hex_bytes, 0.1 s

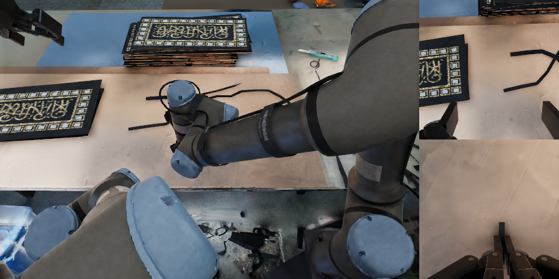R -78 747 451, 0 100 0, 89 0 46, 5. L -388 324 500, 2 87 50, 100 0 -3, 88. Camera 762, -1 82 57, 100 1 0

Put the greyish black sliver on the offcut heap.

7FD7FC804800800800FEC800800800800800800000
